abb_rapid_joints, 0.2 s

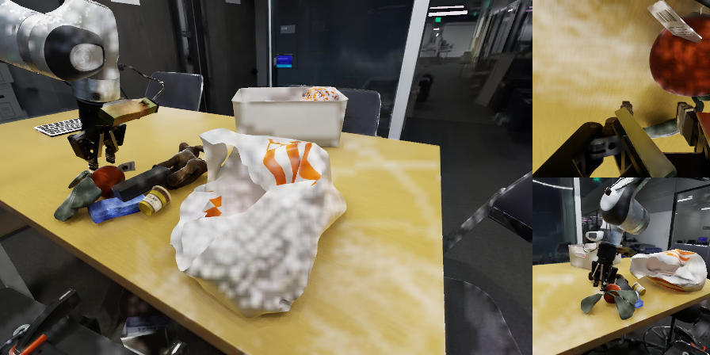R joints 23 11 9 -131 23 147 -83, 451 328 71, -4 27 -96, -99 -12 1, 42. Camera 70 -296 333, 81 37 -46, 41 -91 -1
MoveAbsJ [23.5,11.3,8.9,-130.8,23.0,146.7,-83.3], vmax, fine, tool0;
g_MoveTo 41.8;

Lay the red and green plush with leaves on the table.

MoveAbsJ [24.1,4.9,9.4,-135.2,22.9,145.3,-81.9], vmax, fine, tool0;
g_MoveTo 42.5;
